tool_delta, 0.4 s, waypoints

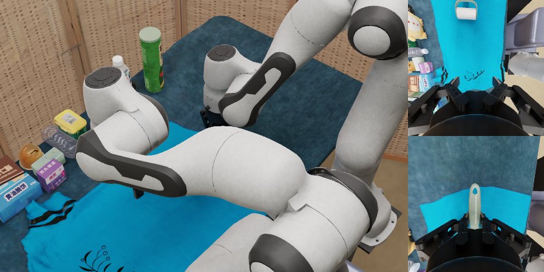R 43 1218 1026, 0 100 0, 71 0 -70, 26. L -179 1022 731, 2 100 -1, 73 -2 -69, 85. Camera 1317, 0 76 65, 100 0 0

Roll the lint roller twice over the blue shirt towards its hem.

R408512513501508492475
